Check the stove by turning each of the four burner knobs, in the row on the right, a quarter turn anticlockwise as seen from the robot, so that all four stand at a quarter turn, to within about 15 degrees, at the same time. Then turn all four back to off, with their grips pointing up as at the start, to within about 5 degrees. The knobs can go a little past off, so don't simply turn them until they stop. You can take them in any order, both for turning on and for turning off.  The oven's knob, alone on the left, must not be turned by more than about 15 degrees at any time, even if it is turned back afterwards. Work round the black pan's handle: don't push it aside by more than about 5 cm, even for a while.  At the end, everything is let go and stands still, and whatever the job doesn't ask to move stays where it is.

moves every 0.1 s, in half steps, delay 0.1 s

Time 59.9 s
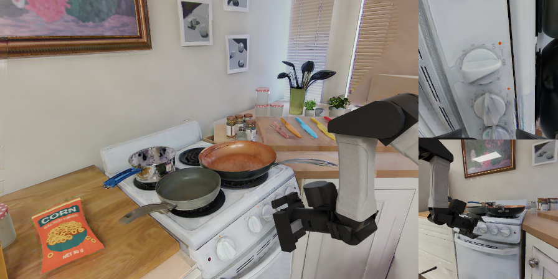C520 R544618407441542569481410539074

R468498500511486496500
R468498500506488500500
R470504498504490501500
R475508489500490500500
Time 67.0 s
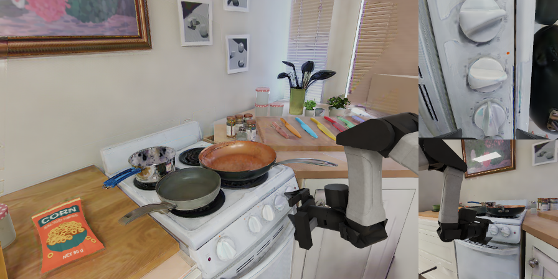C520 R554618419431524568487403522074

R486498513507496502500
R486500509505498502500
R489500504
R490502501
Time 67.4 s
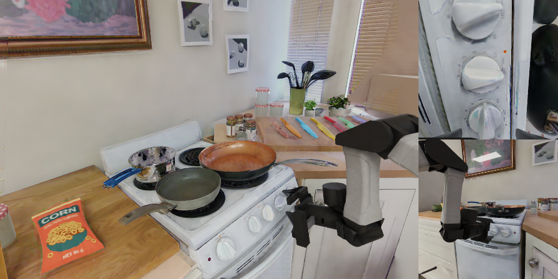C520 R554618421431523568488403520074

R490502501
R490502501
R490500501
R494496502
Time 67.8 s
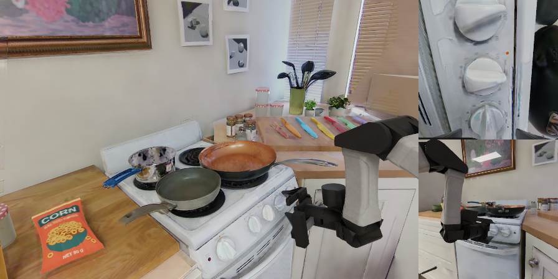C520 R553619421430523568488403520074

R497492503
R501492504
R501494502
hold
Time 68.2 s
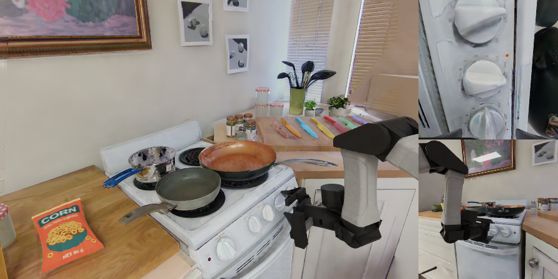C520 R552618421430522568488403519074

hold
hold
hold
hold
R502502499500500500460
